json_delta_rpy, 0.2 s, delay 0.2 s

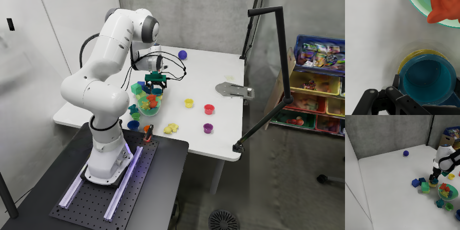R 624 2 60, -3 1 -100, -17 99 1, 81. Camera -481 -406 940, 70 19 -69, 25 -97 -1

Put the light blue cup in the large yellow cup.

{"arm": {"position": {"x": -0.6, "y": -0.1, "z": -1.0}, "rotation": {"roll": -0.1, "pitch": 0.0, "yaw": 0.2}, "grip": 0.76}}
